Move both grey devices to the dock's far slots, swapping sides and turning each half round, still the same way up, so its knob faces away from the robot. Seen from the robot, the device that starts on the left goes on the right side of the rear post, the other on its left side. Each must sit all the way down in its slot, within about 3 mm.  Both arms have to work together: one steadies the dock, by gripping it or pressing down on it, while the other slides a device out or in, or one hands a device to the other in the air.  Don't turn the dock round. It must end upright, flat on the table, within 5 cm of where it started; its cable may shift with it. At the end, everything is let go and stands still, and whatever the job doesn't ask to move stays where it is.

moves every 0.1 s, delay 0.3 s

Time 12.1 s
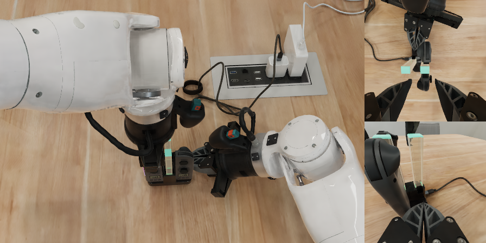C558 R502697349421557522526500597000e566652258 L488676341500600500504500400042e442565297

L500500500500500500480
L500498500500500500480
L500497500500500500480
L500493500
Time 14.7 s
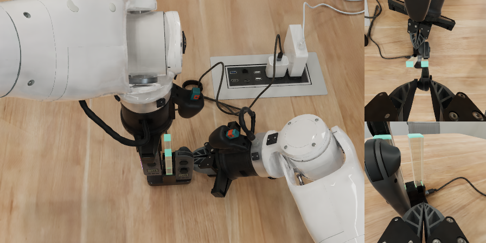C558 R502696349421558521526500597000e566652258 L487668341500600500501500400020e442559294

R510468503501497492500 L466482501500518501490
R510468503500496488500 L465481501500518501490
R506476504501497491500 L476487501501511500490
R504475504501497491500e517483518 L476488501501511500490
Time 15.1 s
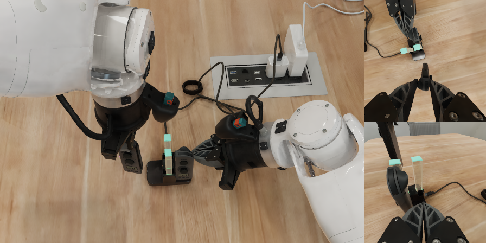C558 R506688348424562519525500597000e570650259 L477663341501600500476500403020e437553290

R504474501499496487500e520477523 L472485500500516500490
R505475504501496490500 L476488501500510500490
R503475505501496490500 L476487501500510500490
R502477501499496487500 L472485500500516500490
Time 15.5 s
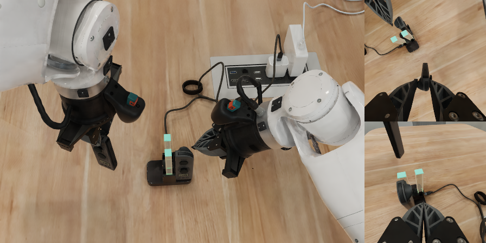C558 R508680348433573514520499598000e574645265 L467657340500600500455500410020e431549286

R500477504502497491500e513474521 L477487502501511500490
R499480504501497491500e513470522 L479489500500512500490
R503484501499496486500 L476488499500517500490
R500483504501496491500 L481491501500510500490
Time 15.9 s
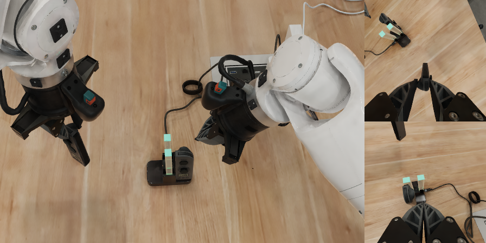C558 R508672348445583510514498599000e578637274 L457652340500600501439501420020e425546281

R497487503501496491540 L486493501500510500490
R495494497499496487540e498470523 L485492500500517500490
R490492496499495485532e494464527 L486493501501519499490
R494491499500495484513 L491495501500519499490
